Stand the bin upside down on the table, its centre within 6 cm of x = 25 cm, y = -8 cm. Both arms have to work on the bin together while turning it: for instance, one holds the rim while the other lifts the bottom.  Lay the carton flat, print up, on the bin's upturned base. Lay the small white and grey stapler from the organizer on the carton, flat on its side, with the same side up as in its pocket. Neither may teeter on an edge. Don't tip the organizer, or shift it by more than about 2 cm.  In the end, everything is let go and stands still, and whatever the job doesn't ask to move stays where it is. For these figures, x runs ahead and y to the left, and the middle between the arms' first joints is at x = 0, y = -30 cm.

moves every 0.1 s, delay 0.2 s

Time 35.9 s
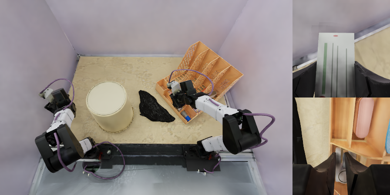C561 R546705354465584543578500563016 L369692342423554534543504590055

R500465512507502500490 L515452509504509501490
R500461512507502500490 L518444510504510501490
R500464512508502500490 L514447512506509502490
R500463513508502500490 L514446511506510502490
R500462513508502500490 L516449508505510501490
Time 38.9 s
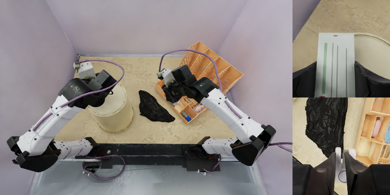C561 R527662342457581541568499573016 L437640340455554571587508549055

R483459504511502506490 L530493500507503495490
R480457503511501507490 L536493499507504495490
R475452501512500508490 L535500500507504495490
R473450500512499508490 L526505502506502496490
R479458503511501507490 L514502503506500495490
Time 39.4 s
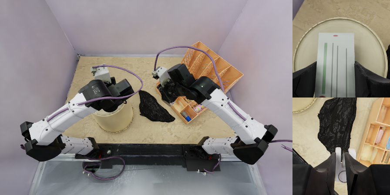C561 R520654339452577542564498577016 L452643338462554575591508541055

R480458503510501507490 L506504503506499496490
R483462504509502507490 L504506504506499497490
R482460503510502507490 L503507504505500497490
R484464504510502507490 L502502504506500496490
R488466505509503507490 L503502502503500495490
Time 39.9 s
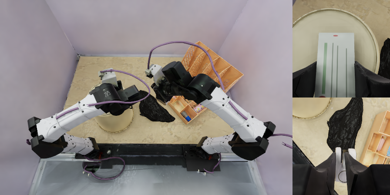C561 R512645336447574542559497581016 L456647338463553576592507540055

R490468507509504507490 L503501501501500496490
R490468507509504507490 L503501501
R490468507509503507490 L503501501
R491468507509503508490 L504502501
R491469508508504508490 L504502501
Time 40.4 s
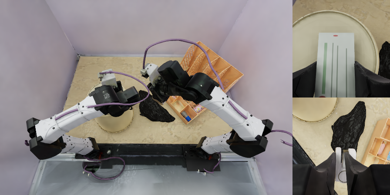C561 R508641334445572541556496583016 L456648338463551578592505540055

R491470507508504508490 L504502501
R492471508508504507490 L503502500
R494473509508504507490 L503501500
R496475509508505507490
R497476509508505507490 L500500499499500500521
